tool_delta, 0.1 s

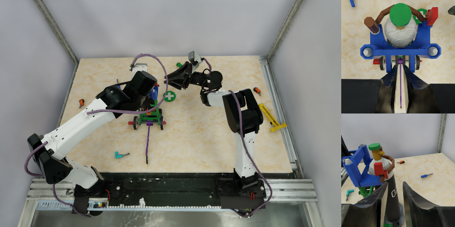R -41 705 572, -96 -26 9, 6 13 99, 23. L -138 696 466, 3 66 75, 100 1 -4, 10. Camera 946, -3 87 49, 100 4 0

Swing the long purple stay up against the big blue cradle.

R500500500500500500499 L487500488500499500524
